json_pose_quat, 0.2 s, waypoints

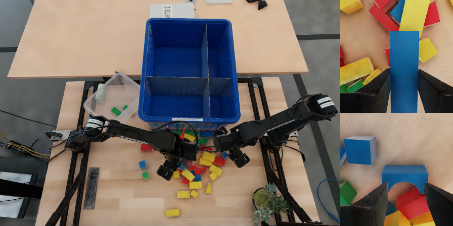R -44 -233 53, 0 12 -99, -84 -54 -7, 37. L -100 -3 87, -9 -16 -98, -85 53 -1, 27. Camera -304 22 1037, 42 0 -91, -2 -100 -1
{"right": {"position": [-0.044, -0.233, 0.053], "rotation": [0.054, -0.877, 0.476, 0.031], "gripper": 0.037}, "left": {"position": [-0.100, -0.003, 0.087], "rotation": [0.078, 0.484, -0.870, 0.048], "gripper": 0.027}}

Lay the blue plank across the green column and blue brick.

{"right": {"position": [-0.045, -0.233, 0.053], "rotation": [0.054, -0.877, 0.476, 0.030]}, "left": {"position": [-0.110, 0.048, 0.099], "rotation": [0.083, 0.367, -0.926, 0.034], "gripper": 0.000}}
